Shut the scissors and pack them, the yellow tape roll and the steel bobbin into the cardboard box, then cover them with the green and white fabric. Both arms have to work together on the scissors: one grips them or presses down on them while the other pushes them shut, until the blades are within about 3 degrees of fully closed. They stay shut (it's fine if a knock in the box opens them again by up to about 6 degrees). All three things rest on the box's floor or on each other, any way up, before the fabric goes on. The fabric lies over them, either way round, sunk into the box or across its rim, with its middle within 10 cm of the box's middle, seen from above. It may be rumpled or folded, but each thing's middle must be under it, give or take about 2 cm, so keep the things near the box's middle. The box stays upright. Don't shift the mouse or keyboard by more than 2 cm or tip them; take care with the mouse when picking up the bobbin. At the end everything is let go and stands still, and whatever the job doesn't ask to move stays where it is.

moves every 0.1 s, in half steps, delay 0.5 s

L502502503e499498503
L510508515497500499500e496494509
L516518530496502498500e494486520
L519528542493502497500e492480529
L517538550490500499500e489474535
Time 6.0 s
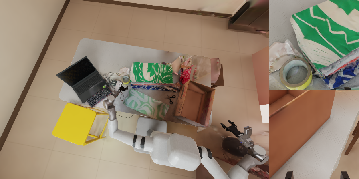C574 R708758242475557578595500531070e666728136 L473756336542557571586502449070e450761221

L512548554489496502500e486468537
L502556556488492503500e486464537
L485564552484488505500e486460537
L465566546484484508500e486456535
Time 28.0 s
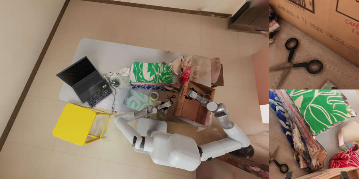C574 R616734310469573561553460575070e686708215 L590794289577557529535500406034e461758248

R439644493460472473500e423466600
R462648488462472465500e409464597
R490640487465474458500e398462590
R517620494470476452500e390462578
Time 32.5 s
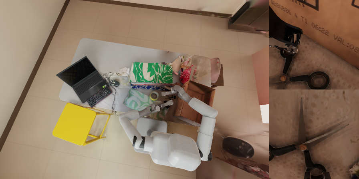C574 R615807315527596497501503600019e637704258 L600805294577557528534500406014e472763252

R500508496
R500508496
R498506497
R498506497
R500506496
R500506496
R498506497
R499506498
R501506497 L509506504
R500506496 L520510506
R498506497 L520508506498498501500
R498506497 L520504509500494500500
R500506496 L521502511501492502500
R500506496 L520502509498492501500
R500506496 L518500510498492501500
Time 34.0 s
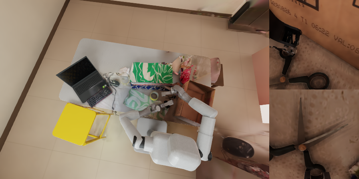C574 R615807315527596497501502600019e637704258 L602806295577557528534500406014e474764252

R500506496 L515502512500492500500
R500506496 L515502509500494500500
R500506496 L512504509498494501500
R500506496 L510504508498494501500
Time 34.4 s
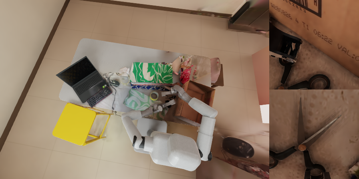C574 R615807315527596497501502600019e637704258 L606806297575558532538501408014e478766253

R500506496 L508504509498494501500
R500506496 L507504507498494501500
R500506496 L505502508
R500506496 L504502507499496498500
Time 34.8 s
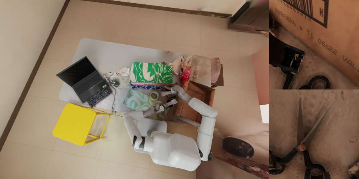C574 R615807315527596498501502600019e637704258 L609806299574558535543501410014e483768253

R500506496e504512500 L504504507
R500506496e504512500 L504504507500496500500
R498506497 L504502510
R499506494 L504502510498496501500
